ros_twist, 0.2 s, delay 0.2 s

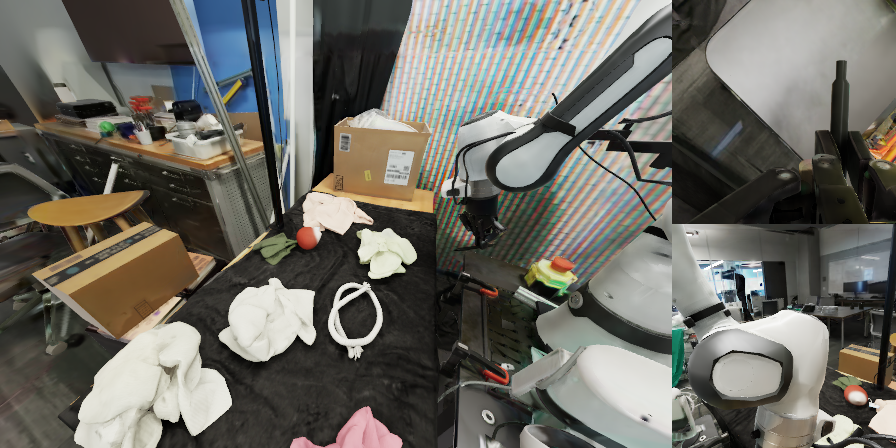R 204 -166 101, -34 -8 -94, -72 66 21, 7. Camera 330 459 481, 41 -71 -57, -86 -52 3

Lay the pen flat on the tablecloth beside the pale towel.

twist: {linear: {x: 0.100, y: 0.107, z: 0.006}, angular: {x: -0.01, y: -0.04, z: 0.64}}
gripper: {position: 0.000}
